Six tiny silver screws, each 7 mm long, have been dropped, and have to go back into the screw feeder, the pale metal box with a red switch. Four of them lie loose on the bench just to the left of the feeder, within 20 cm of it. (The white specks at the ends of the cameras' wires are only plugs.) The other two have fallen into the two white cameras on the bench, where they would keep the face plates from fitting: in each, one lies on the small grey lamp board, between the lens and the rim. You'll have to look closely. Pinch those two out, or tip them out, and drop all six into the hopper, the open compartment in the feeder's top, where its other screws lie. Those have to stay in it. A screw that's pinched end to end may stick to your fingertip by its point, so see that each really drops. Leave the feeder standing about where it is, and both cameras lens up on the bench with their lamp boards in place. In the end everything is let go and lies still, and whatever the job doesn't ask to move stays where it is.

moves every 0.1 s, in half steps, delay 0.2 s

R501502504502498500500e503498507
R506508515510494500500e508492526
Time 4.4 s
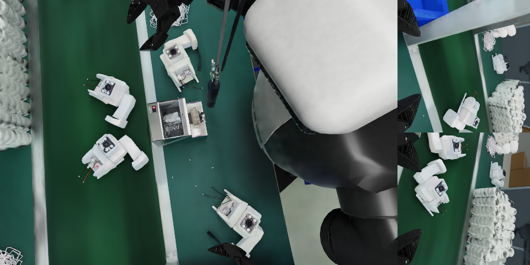C580 R450665345426557464456499590093e569656356 L504665188419558508511501599092e633627217

R511518532523488496500e514480551
R515526545532480493500e516468574
R520530552540472493500e521454591
R527536557544466491500e523438603
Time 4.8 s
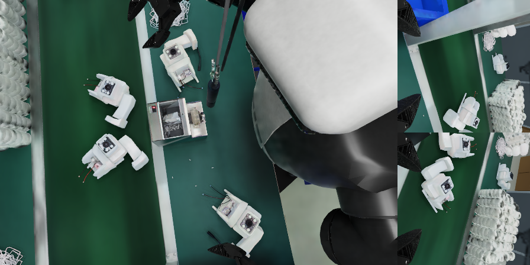C580 R451667349429562465450490586093e571653363 L504665188419558508511501599092e633627217

R531538556549458488500e516422610
R535540555552452482500e501408614
R536538549552446480500e485396611
R538536541550442478500e470388602
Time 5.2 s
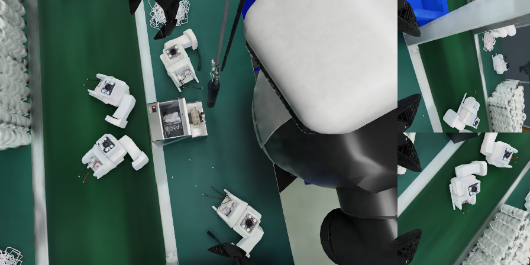C580 R456673359443576470427469561093e573640384 L504665188419558508511501599092e633627217

R539536533547438476500e454386590
R541536523543436475500e441390573
R540534517539438472500e429400557
R541532509535440472500e420412541
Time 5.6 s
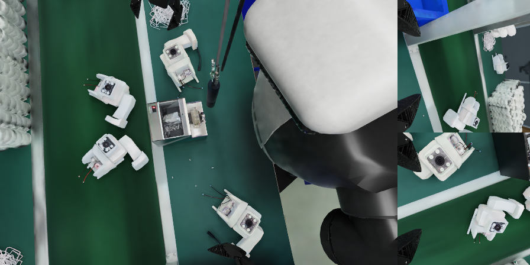C580 R464680365467592479406468511093e566618403 L504665188419558508511501599092e633627217

R536528504529446474500e422424527
R532526501524452478500e428440516
R527522498518460481500e438456508
R520516499513470486500e453470502
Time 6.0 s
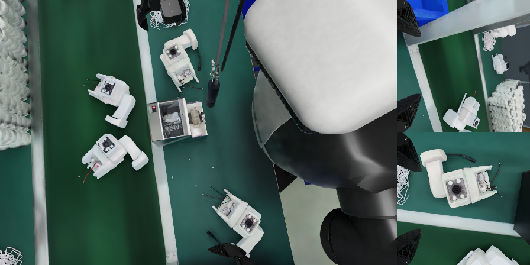C580 R471686366491599493407489466093e551601412 L504665188419558508511501599092e633627217

R512510500508484491500e471482501
R506504501503494496500e488494500
hold
hold
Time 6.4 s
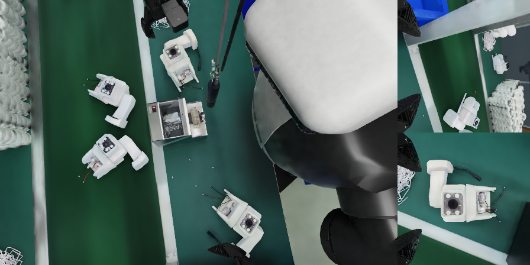C580 R475688366500600499414500449093e542595412 L504665188419558508511501599092e633627217

hold
hold
L521510508496506489500
L542520513492512478500
L556526518487516471500e526430442
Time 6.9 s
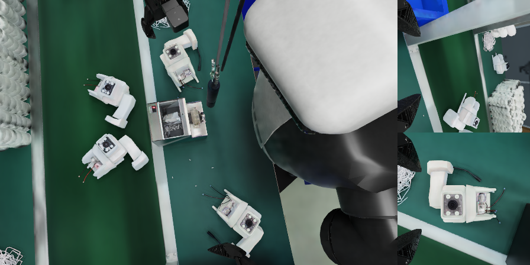C580 R475688366500600500414500448093e542595412 L504665188419558508511501599092e633627217

L562528519485518467500e524420433
L567530522486520465500
L564526519485520467500
L564528519487520467500
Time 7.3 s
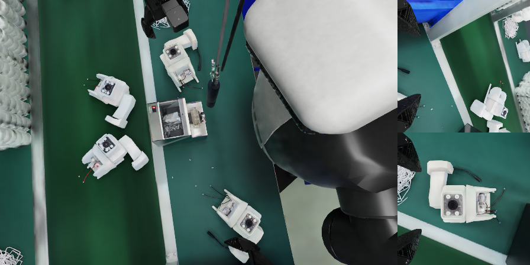C580 R475688366500600499414500448093e542595412 L516671192435575511523506597092e637613205

L570530516486522465500
L568530518486520465500e433348381
L570530520486522465500
L568530518486524465500
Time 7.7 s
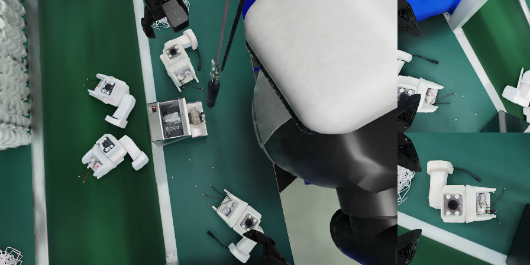C580 R475688366500600499414500448093e542595412 L529677196455589511537507593092e632589185

L564528519487520467500
L536516512491514482500
L525512510492512486500
L536516512493512481500
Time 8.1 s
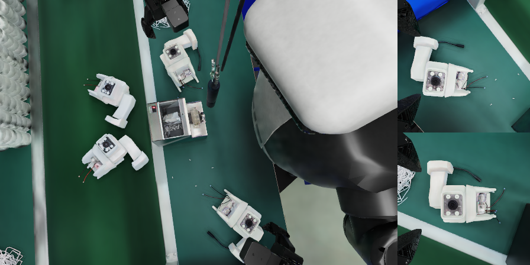C580 R475688366500600499414500448093e542595412 L542683199477597507549505587092e617576167

L531516511495512483500
L521512506496508489500
L519510505496506489500
L519508505496506489500
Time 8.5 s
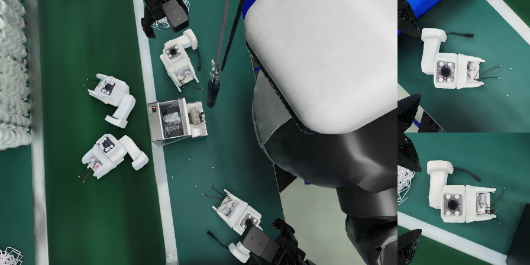C580 R475688366500600499414500448093e542595412 L549686202489599504556504583092e604579158

L513508504497506491500
L512506502499504494500
L510506502499504496500
L512506502497504495500
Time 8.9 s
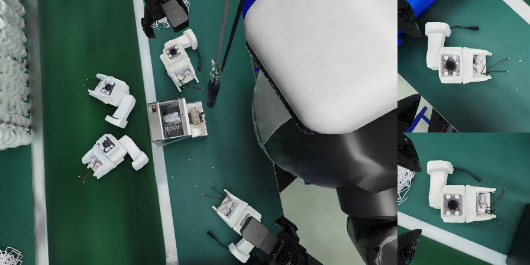C580 R475688366500600499414500448093e542595412 L552687203495600502559502580092e597581155

L513506504497502493500
L511506504499502494500
L508504501
L506502501
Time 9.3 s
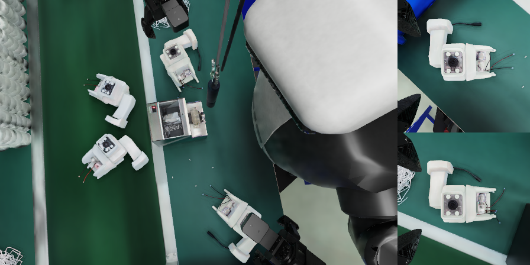C580 R475688366500600499414500448093e542595412 L554688203498600500561501579092e593583153

hold
hold
hold
R505504483500500500460 L485502507500500498460
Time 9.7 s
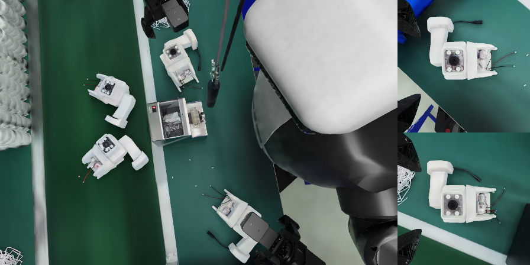C580 R475688366500600499414500448093e542595412 L554688203499600500561501579092e591583153

R510508465500500500460 L465506516500500498460
R516512452500498500460 L450510518500500502460
R518514456500498500460 L456512519500500502460
R516512464500498498471 L465510516500500500472
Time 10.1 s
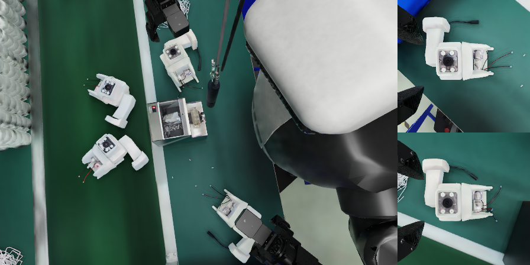C580 R476689362500600500414499449063e540594412 L550689205500600500561500579062e585587151

R513510472500500498482 L471508513500500500482
R508508477500498500492 L476506510500500500493
R509510483 L483508507
R506510489 L485510506
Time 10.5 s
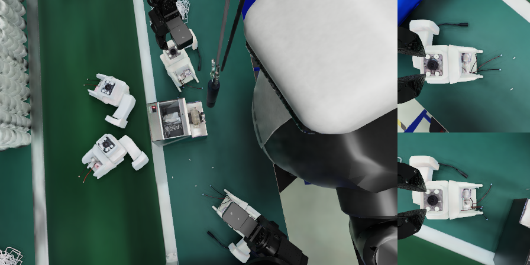C580 R478691355500600500414500449028e534592411 L544691208500600499561500579028e574592150

R506510491 L489508504
R504508490 L493508503
R504508490 L493508503
R504508490 L491508503
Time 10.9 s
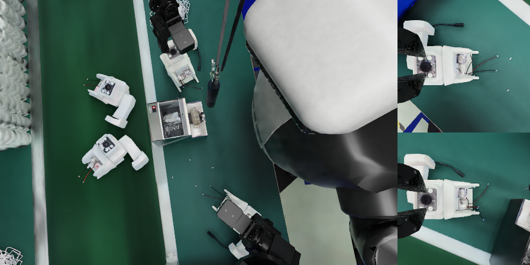C580 R479693353500600500414500449027e531592411 L542692210500600500561500579027e571593150

R506508491 L491508503
R503504494 L493506503
hold
hold
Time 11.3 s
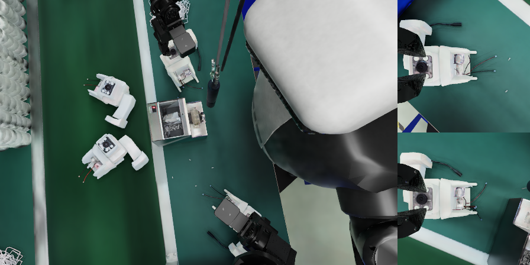C580 R480695352500600500414500449027e529591410 L540694210500600500561500579027e569595150

hold
hold
R500508498500502500482 L500506500500498500481
R502512498500502500481 L498510500500498500481
R504510501500500500487 L500508500500500500487
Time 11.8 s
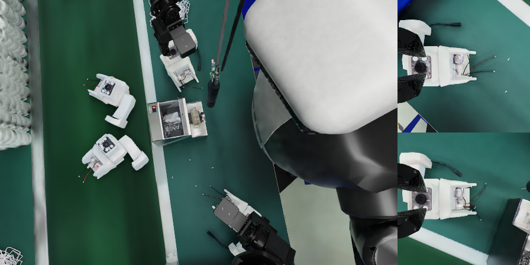C580 R480695352500600500414500448027e529591410 L540694210500600500561500579027e568595150

R502510502 L500508500
R500510502 L502510500
R500508500 L500508500
R500508500 L502508502
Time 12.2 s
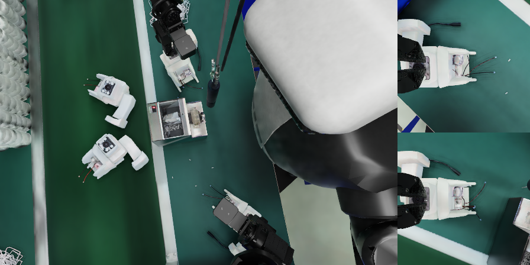C580 R480697351500600499414499449007e527590410 L540696210500600499561501579007e568595150

R500510502 L500508502
R502508502 L502506502
R502504502
hold
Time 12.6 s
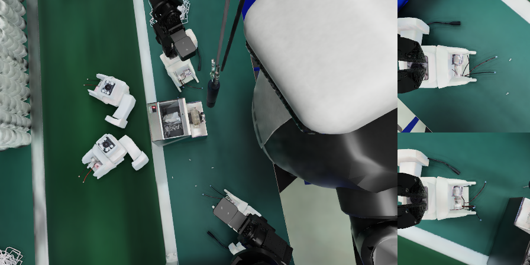C580 R480698351500600499414499449007e526590409 L540697210500600499561501579007e567596150

hold
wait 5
R502502500500500498493 L500500500500500500494
R502502500500500498493 L500500500500500500494
hold
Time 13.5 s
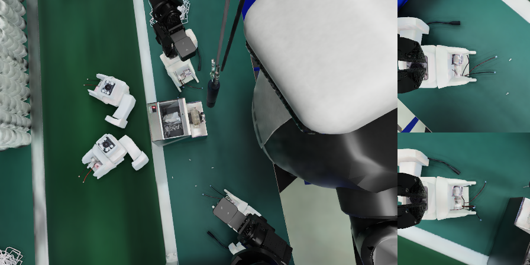C580 R480698351500600499414500449006e526590409 L540698210500600499561501579005e567596150

hold
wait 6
R500492502 L500490500
R502482502 L500480500
R499458494500506500499 L496476497
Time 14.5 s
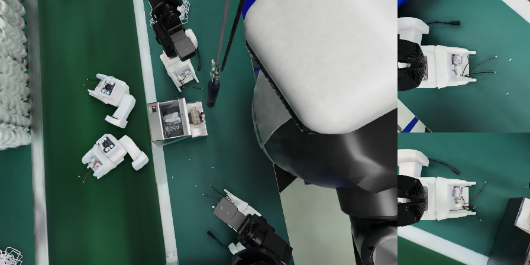C580 R480698351500600500414500449002e526590409 L540698210500600500561500579002e567596150

R495440483500510502499 L494476497
R493444468498522502499 L492474499
R495456459496532499499 L489472502500498502499
R495466448496532497499 L485472507502496502499
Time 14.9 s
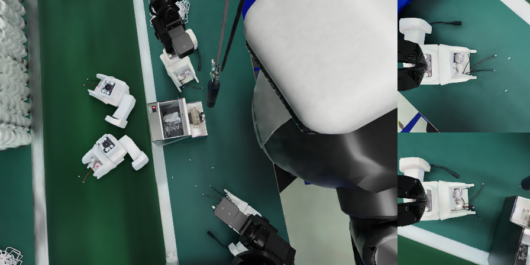C580 R481691350502600500410502456002e527590409 L540693211501600500561499580002e568595150

R493474444496532497499 L482472513502494502499
R495480444498532500499 L475476518499492504499
R496482442498534500499 L473482526500494502499
R496484440496532497499 L473488528502494502499
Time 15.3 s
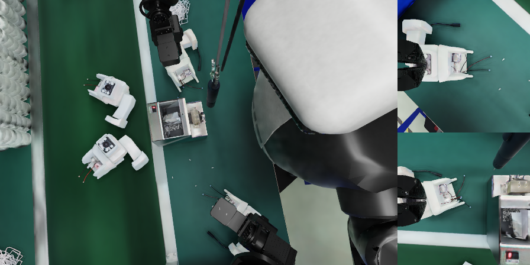C580 R482686341505600497402504482002e514584404 L538688213501600501557499582002e567594150

R492484440496534497499 L469492527502492502499
R494486440496536497499 L471492527502492502499
R492486438494534499499 L471494529502494502499
R492490442494536497499e463494465 L473494530502494500499
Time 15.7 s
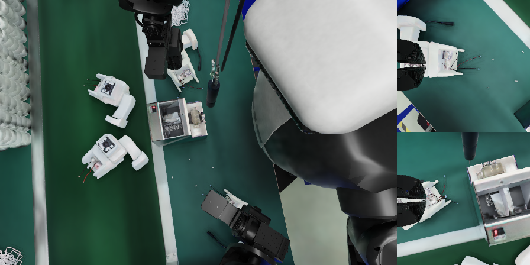C580 R482684330507600495401507508002e501584395 L534686219500600502553498585002e560597151

R495492444497538495499e467484466 L473494528500492500499
R492494450498536498499 L471494527500492502499
R495498448498536498499 L473494530502494502499
R499498449499536496499 L475494528502494500499
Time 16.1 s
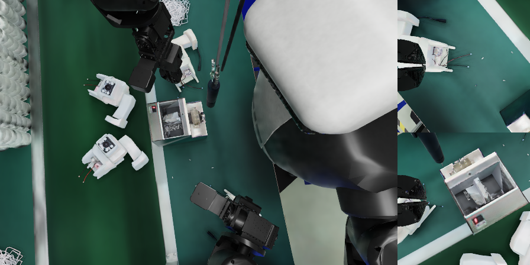C580 R483682319507599490405510531002e494585389 L529685225500600503548497588002e554599152

R499498449497536495499 L473492528502492500499
R499500449496536497499 L471492529502492502499
R501500449499536496499 L471492529500492502499e459490513
R505500448499536496499e487496484 L473494528500494502499e459486513
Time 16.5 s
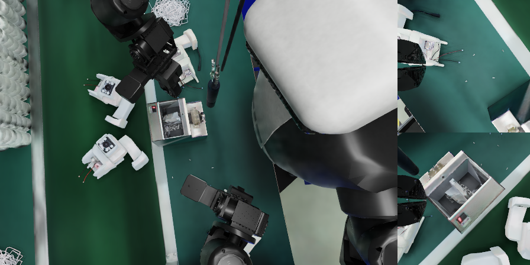C580 R482682307507599486420514558002e490584384 L524684232500600505543495590002e546601155

R503500448497536495499 L476494522500496502499
R504500450497534495499 L482496521502494500499
R504502450497534495499 L481496519
R507502469498518498499 L488496512
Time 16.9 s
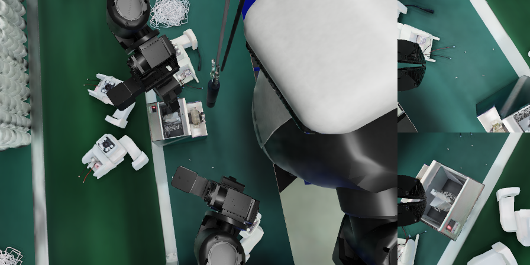C580 R482682296505598483440517578002e488585381 L519683238499600506538495592002e539600157

R506508475498516498499 L488496508500498502499e483484505
R501512470498522498499 L489496506e483480503
R507514473498520498499 L491496505500498500499
R505508483498510498499 L497498506
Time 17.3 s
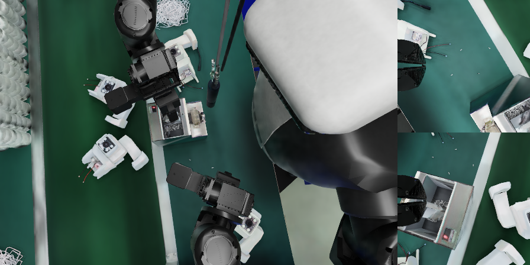C580 R482683290504598481453519586002e487587379 L517682240499600506536494593002e536599159

R504508489 L495498503
R500510490 L496498501
R499512492498502502499 L496498501e491484503
R499510494 L496498501e491482503
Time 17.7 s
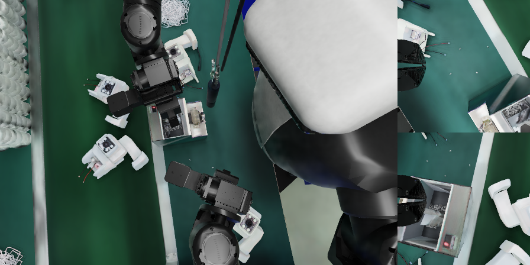C580 R483686286504598481462520590002e486590378 L516682242499600507535494593002e534598159

R501508494 L496498499
R499508492 L498498502
R499508494
R499508494 L498498502500498502499
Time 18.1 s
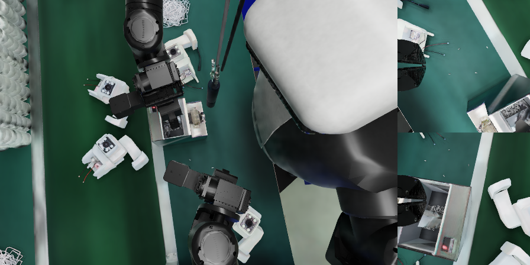C580 R483688286504598480462520590002e485591377 L516682242499600506535494593002e533596160

R499504494
R499500496 Le496488501
R499496496 Le496488501
R499496496 L496498497
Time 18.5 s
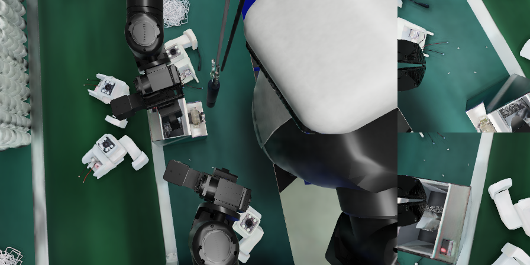C580 R483690285504598480462520591002e485592376 L515682242499600507534494594002e532596160

R499496496
R499496496
R498498498
R496498497
hold
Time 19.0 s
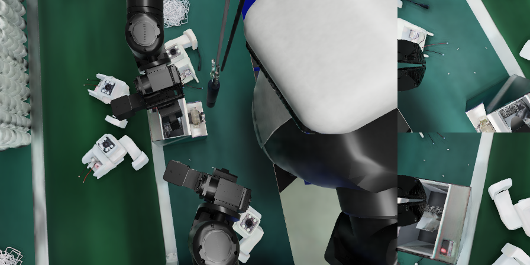C580 R483690285504598480462520590002e485592376 L515682242498600506534495594002e532595160

hold
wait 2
R500500500500502500514
R500500500500500500511
R502500500500500500508
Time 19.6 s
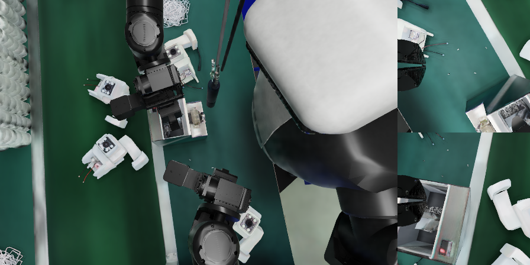C580 R483690285503598480463520590003e485592376 L515682242498600506534495594002e532595160

hold
hold
hold
hold
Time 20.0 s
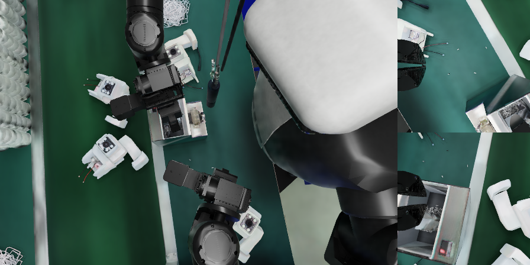C580 R483690285503598479463520590011e485592376 L515682242498600506534495594002e532595160

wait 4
R498472510 L487500518500498498499
R497442518 L474500536502494498499
R492446511498498502500 L475498530
R489468531498498502534 L472498536502494500499
R490480557498498500534 L461500548502492500499
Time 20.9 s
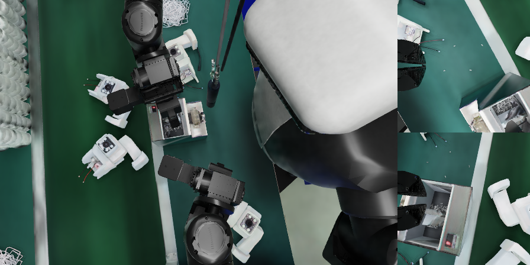C580 R483685287504598480463520591011e486589379 L513682246499600507533494594002e528595162

R486480569498500500525 L454500555502492500499e441486547
R491488543498500500509 L472500536e458480533
R491492543 L468500533500494500499
R490494559 L462500546502492498499
